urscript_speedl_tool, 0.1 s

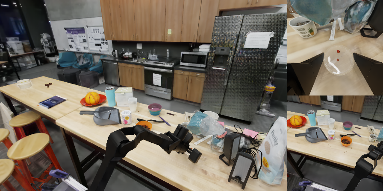R 240 624 597, 64 62 44, 56 1 -83, 74. Camera 660, -1 42 91, 100 3 0

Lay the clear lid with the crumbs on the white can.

speedl(in_tool([0.003, -0.004, -0.004, 0.00, -0.08, 0.00]), a=5)
rq_move(50)
